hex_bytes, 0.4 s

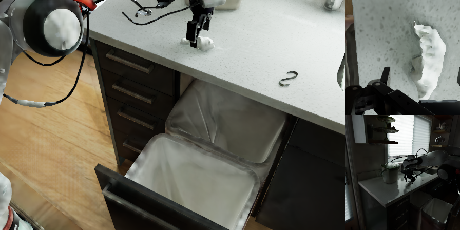R 86 746 909, 1 100 1, 45 -1 89, 84. Camera 783, 0 78 63, 100 0 0

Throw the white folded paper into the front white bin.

7FE7FC80A7F780C7F684D
